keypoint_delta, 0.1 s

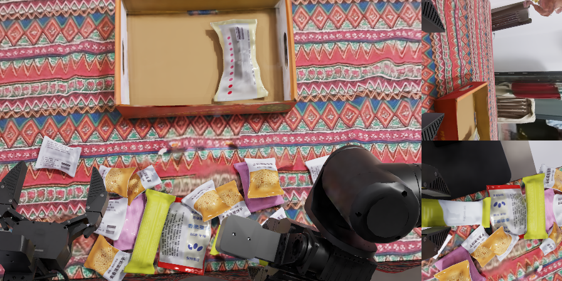R 81 942 61, -25 97 5, 27 2 96, 48. L -237 898 208, 7 26 96, 100 2 -8, 108. Camera 1016, 0 97 26, 100 0 0

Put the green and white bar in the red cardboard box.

R493467524500501509497499498
